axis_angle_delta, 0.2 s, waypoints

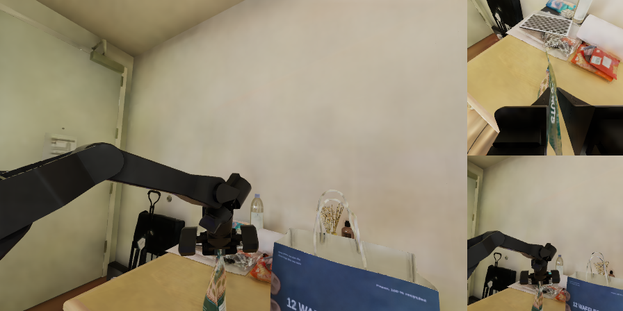R 518 -46 178, 63 28 -72, 45 -89 4, 9. Camera 72 -258 398, 92 37 9, 37 -93 3

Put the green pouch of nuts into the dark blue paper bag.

position: 0.2 -0.5 3.1; rotation: -0.08 -0.49 -0.87 4.9; gripper: 0.0
